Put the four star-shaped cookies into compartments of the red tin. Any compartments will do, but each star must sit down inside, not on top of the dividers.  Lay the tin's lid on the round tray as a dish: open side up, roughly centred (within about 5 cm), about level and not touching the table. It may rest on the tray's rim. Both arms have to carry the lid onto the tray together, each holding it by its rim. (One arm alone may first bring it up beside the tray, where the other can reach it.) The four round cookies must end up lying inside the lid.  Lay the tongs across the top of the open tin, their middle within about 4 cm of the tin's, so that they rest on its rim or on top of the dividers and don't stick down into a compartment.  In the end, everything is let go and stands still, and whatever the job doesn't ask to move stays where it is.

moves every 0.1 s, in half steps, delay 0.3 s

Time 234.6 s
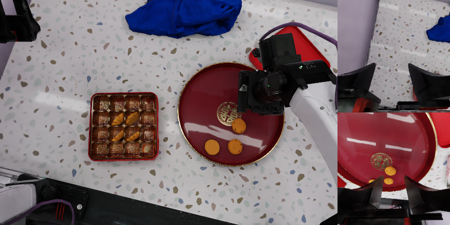C578 R555669287499599513600502495057 L416630329500571570600500500090

R497492495510504495500
R499494496508502494500
R497496495508500494500
R499492496507500496500
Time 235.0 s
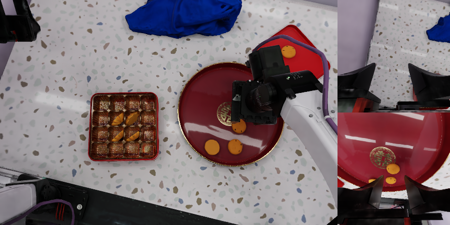C578 R553673284499599513600502493057 L416630329500571570600500500090

R499494496506500495500
R499494496506502495500
R499492496506502495500
R500490494504500495500
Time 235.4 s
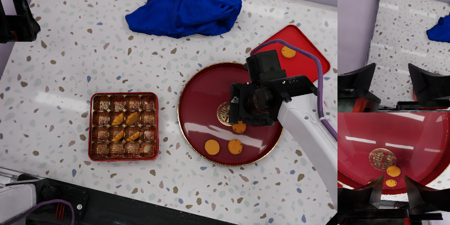C578 R553676284499599514600502494057 L416630329500571570600500500090

R500486494504500495500
R499482496504500495500
R500482494504500495500
R502482492504500495500
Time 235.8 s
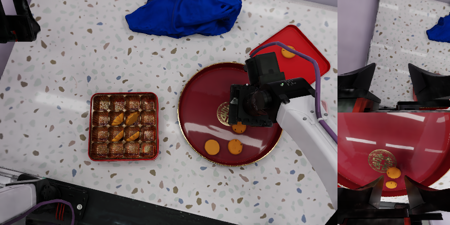C578 R553677284499599514600502493057 L416630329500571570600500500090

R502482492504500495500
R502482494
R503484497
R503490497
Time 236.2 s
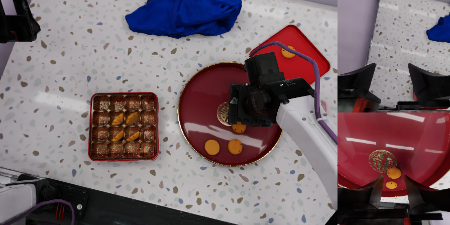C578 R553677284500599515600501493057 L416630329500571570600500500090

R504496495
R502502492
R502502494
R499502496
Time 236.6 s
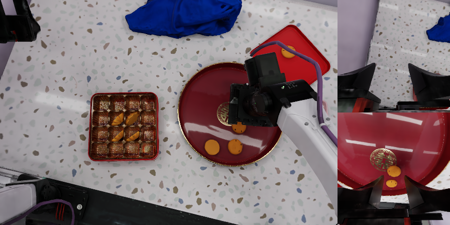C578 R553674284501598518600500493057 L416630329500571570600500500090

hold
hold
hold
hold
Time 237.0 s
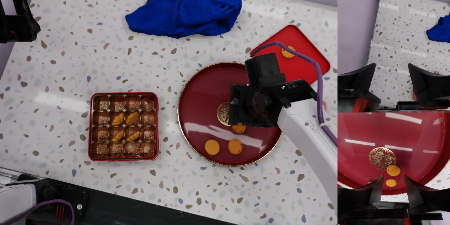C578 R553674283501599517600500493057 L416630329500571570600500500090

R497514503
R495526509
R496536507
R497544510
R498548508
R497546510
R497540510
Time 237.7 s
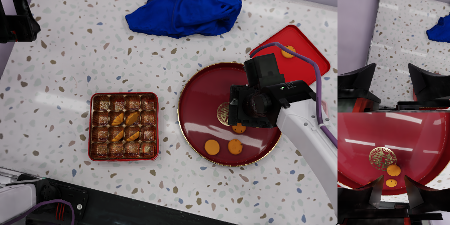C578 R553676283501599517600500493057 L416630329500571570600500500090

R497534511
R497528510500500500494
R497526510500500500494
R498524508498500499474
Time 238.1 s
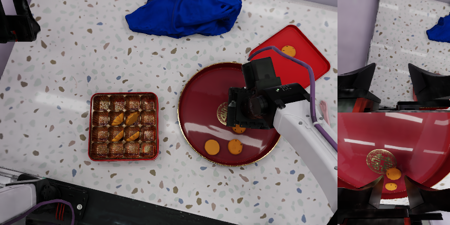C578 R553679283501599516600500493057 L416630329500571570600500500090

R500524506498500499478
R500524506498500499485
R498524506
R500522506
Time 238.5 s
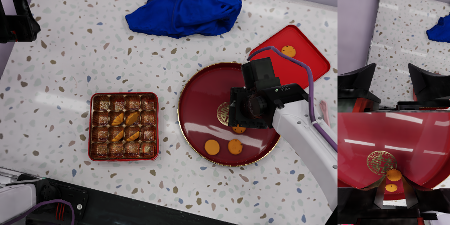C578 R553679283501599517600500493035 L416630329500571570600500500090

R500524506
R500496506498500499506
R500470506
R520442523500500500500
R542416542502500499500
R560420558506500500500
R576438558506500500500
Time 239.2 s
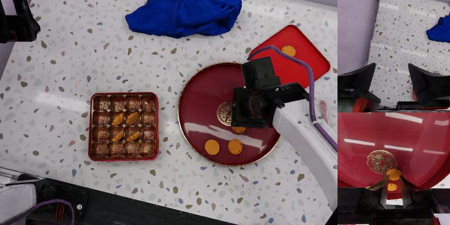C578 R553677283502599516600499493031 L416630329500571570600500500090

R574466545502496499500
R570486544501494498500
R566494551502492499500
R564492557506492500500
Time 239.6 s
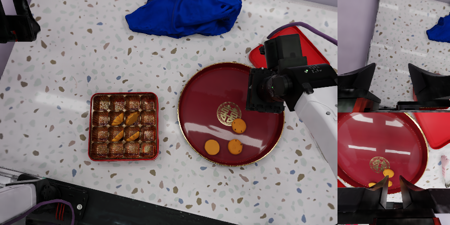C578 R562665294503597523599500490031 L416630329500571570600500500090

R569494562508492500500
R570494565510492503500
R566496566510492503500
R566498566510492503500
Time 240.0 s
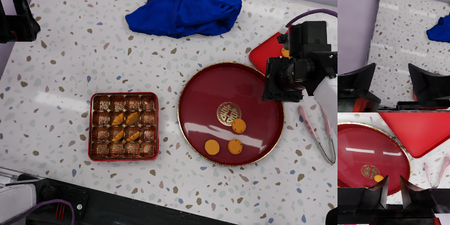C578 R572665301505597524599498490031 L416630329500571570600500500090

R565500568510492503500
R564500565510492503500
R566506566510492503500
R569510562510492503500
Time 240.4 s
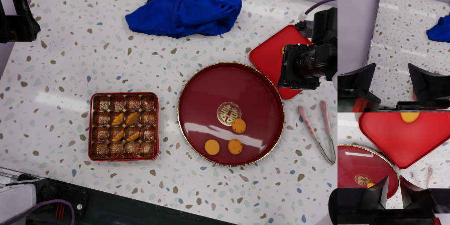C578 R583665310505596529599498490031 L416630329500571570600500500090

R565510561510492503500
R560518558508492502500
R553520552505494504514
R543522544505494504500
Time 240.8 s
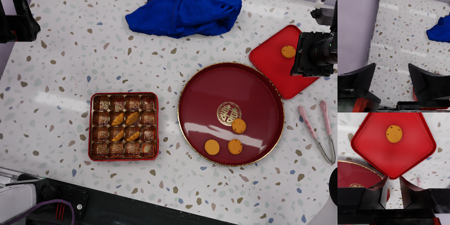C578 R594666319505594533599498490031 L416630329500571570600500500090

R535522536503494503496
R528516525503494503486
R519516520503494503490
R512516514503494503500
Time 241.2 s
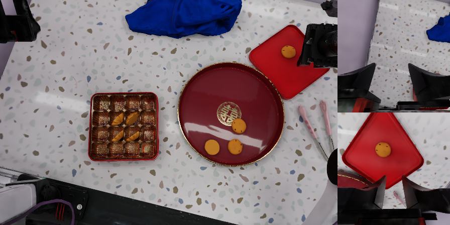C578 R601670326506594535599498490041 L416630329500571570600500500090

R509518511503494505500
R509520513505494506500
R511526514505496504500
R511528514505496504500
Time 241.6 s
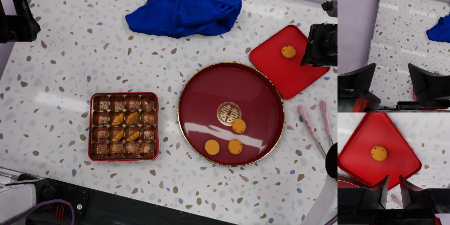C578 R602672327505594534600498491031 L416630329500571570600500500090

R511532514503496503500
R511524514503496503500
R511522514505496504500
R509516513505496504500
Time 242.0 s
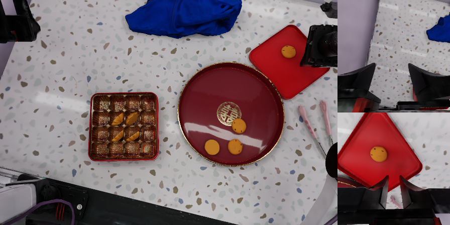C578 R603674327505594534600498491031 L416630329500571570600500500090

R509512513505496504500
R509510511505496504500
R507510511505496504500
R507510511
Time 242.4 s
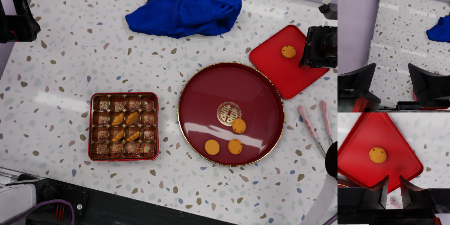C578 R603675327505594534600498492031 L416630329500571570600500500090

R505510506
R499510502
R498506501
hold
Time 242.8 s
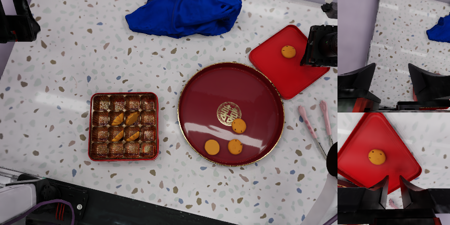C578 R604676329503593536600500493031 L416630329500571570600500500090

hold
hold
hold
hold
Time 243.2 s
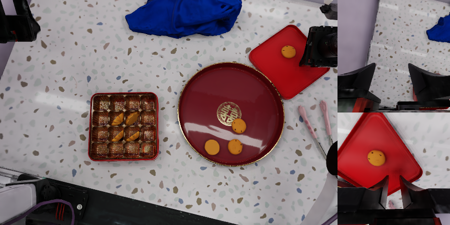C578 R604677329502593536600500493031 L416630329500571570600500500090

R493468494
R487442488
R467430469496502499500
R451420456496502499500
R433412444496502499500
R423412435496502499527
R424420433497504497527
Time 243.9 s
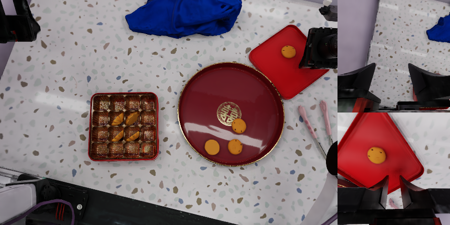C578 R602676326501594533600501494031 L416630329500571570600500500090

R431436431495506496519
R432450427493506496500
R434456428493508496500
R433456425493508496500
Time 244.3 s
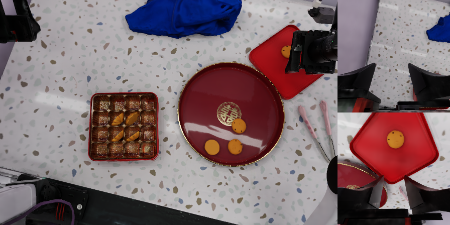C578 R589668318499595530600502496057 L416630329500571570600500500090

R434456428493508496500
R434458428493508496500
R435462426493508496500
R436470422493508496500
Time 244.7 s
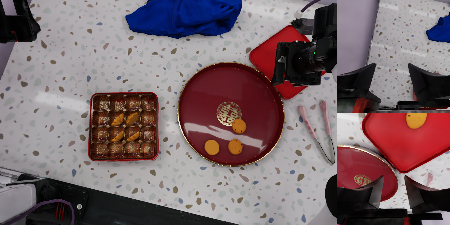C578 R578666308499597525600502496057 L416630329500571570600500500090

R436474422491508495500
R438478423491508495500
R440492428493510496500
R449504433495510496500
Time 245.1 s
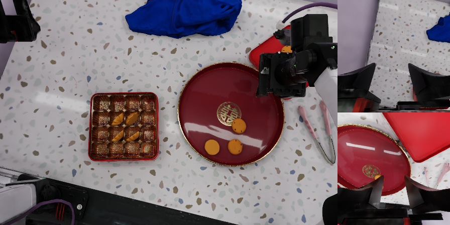C578 R566665298499598520600502497057 L416630329500571570600500500090

R459508442497510495500
R469504464503510497500
R482492482507508496500
R492494493509508497500
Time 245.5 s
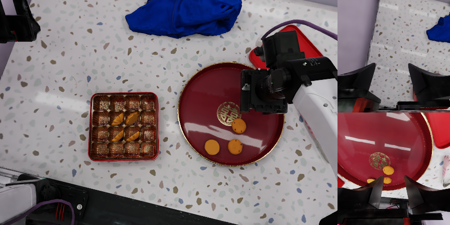C578 R556669288499599512600501497057 L416630329500571570600500500090

R499496498510506495500
R501500498510506495500
R501498498508504494500
R500496500509504497500
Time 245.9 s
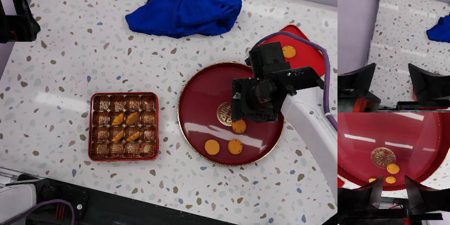C578 R553672285499599512600501495057 L416630329500571570600500500090

R500496500509504497500
R501500496507504496500
R501498496507504496500
R500490500507504496500
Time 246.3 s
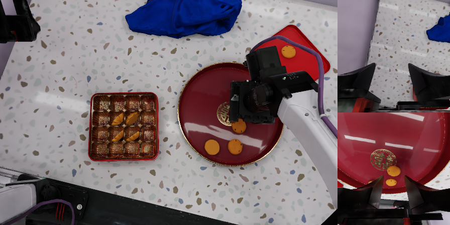C578 R553675285499599513600501495057 L416630329500571570600500500090

R500486500507504496500
R502482501506504495500
R502482499506504495500
R503482497506504495500
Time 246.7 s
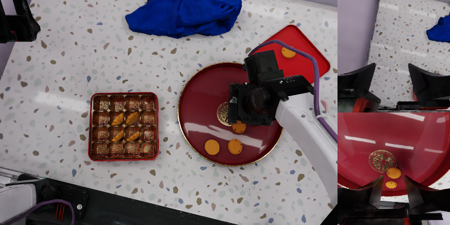C578 R553677284499599514600502494057 L416630329500571570600500500090

R503482497506504495500
R503482497504502495500
R504484499
R504492499
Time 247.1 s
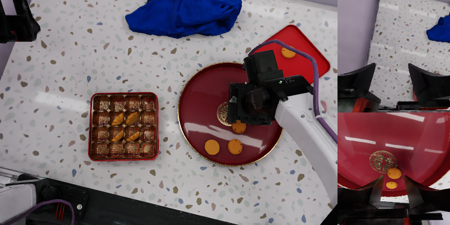C578 R552676284500599514600501494057 L416630329500571570600500500090

R503498497
R501500496
R501500496
hold
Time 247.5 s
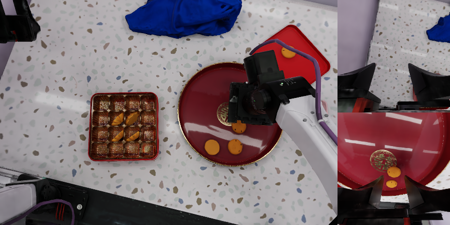C578 R553675285502599517600499493057 L416630329500571570600500500090

hold
hold
hold
hold
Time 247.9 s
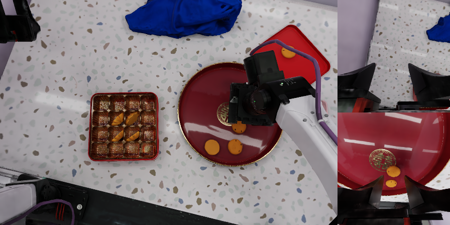C578 R553675284502599515600499493057 L416630329500571570600500500090

hold
R496514501
R494528498
R494538498
R495548496
R498546499
R498544501
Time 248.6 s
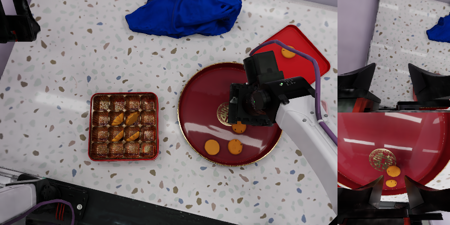C578 R553676284502599516600499493057 L416630329500571570600500500090

R498542501
R498542499
R499540498
R499536496
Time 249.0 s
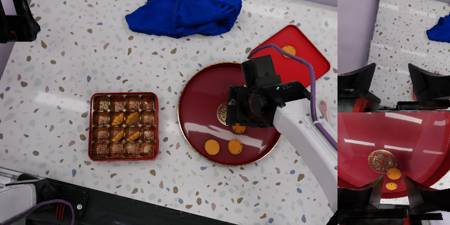C578 R552678284502598517600500494057 L416630329500571570600500500090

R499534496496502501492
R500532494496502501492
R500532494496502501494
R500528494
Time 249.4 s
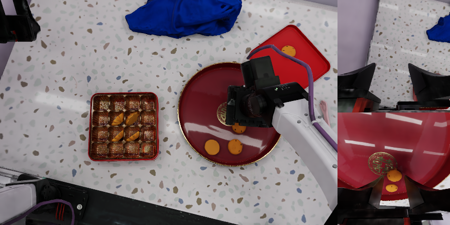C578 R552679284501598518600500493056 L416630329500571570600500500090

R499516498
R499516498
R499516498498500499481
R499516498498500499481
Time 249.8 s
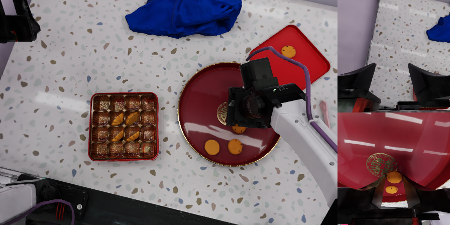C578 R552681284502599517600499493050 L416630329500571570600500500090

R499516496498500501486
R499516496498500501491
R499516496498500501491
R499516496498500501491
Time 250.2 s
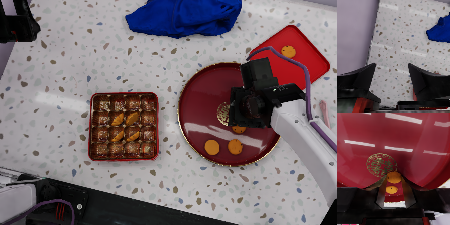C578 R552681284502598517600499493040 L416630329500571570600500500090

R499490496
R501462496
R521432513
R539402530502500501490
R555400552506498500490
R571418555508498500490
R571444542504496499490
R570464540502494499490
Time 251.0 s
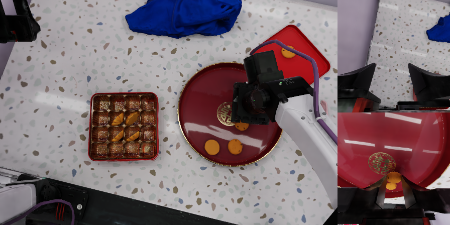C578 R556672289502598519600500491040 L416630329500571570600500500090

R568472545504492499490
R566472551506492500490
R568472558508492500490
R569472561510492501490
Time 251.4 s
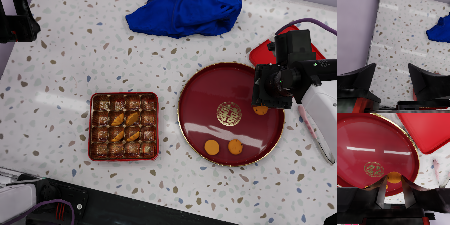C578 R567668297504597522599498489040 L416630329500571570600500500090

R566474558510490501490
R566478558510490501490
R568478560512492502490
R564478559512492502490
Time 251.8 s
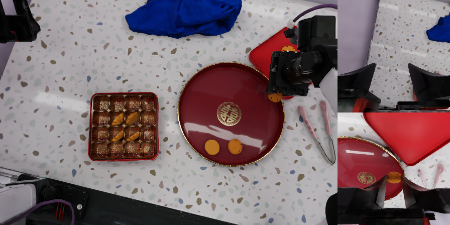C578 R578668306504596526599498489040 L416630329500571570600500500090

R566482559512492502490
R568482560512492502490
R566484559512492502490
R561492554510492501490
